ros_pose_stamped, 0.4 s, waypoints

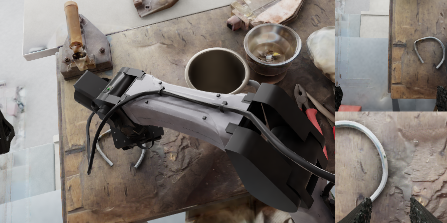R 332 62 77, 23 0 -97, 6 -100 2, 39. L 273 286 312, 49 -1 -87, 1 -100 2, 94. Camera 2 -2 712, 51 -1 -86, -21 -97 -12
right_pose: {position: {x: 0.3319, y: 0.0625, z: 0.0774}, orientation: {x: 0.993, y: 0.029, z: 0.114, w: 0.005}}
right_gripper: {position: 0.0387}
left_pose: {position: {x: 0.2730, y: 0.2861, z: 0.3125}, orientation: {x: 0.967, y: 0.008, z: 0.254, w: 0.006}}
left_gripper: {position: 0.0940}

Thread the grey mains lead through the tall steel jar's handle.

right_pose: {position: {x: 0.3473, y: 0.0701, z: 0.0154}, orientation: {x: 0.992, y: 0.010, z: 0.129, w: -0.003}}
right_gripper: {position: 0.0382}
